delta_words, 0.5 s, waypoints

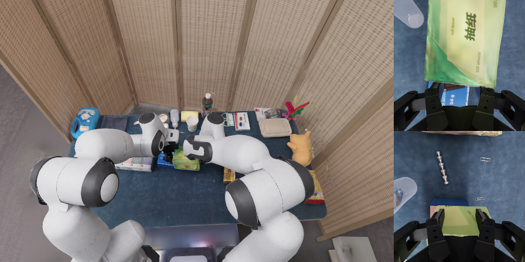R 43 1061 552, -14 99 -2, -6 -3 -100, 48. L -105 1069 569, 25 97 0, -4 1 -100, 48. Camera 1199, 2 83 56, 100 -2 0

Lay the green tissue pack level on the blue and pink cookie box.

R left 66 down 15 away 26 tipaway 1 cw 4 close 1 L left 37 down 6 away 23 cw 5 close 1
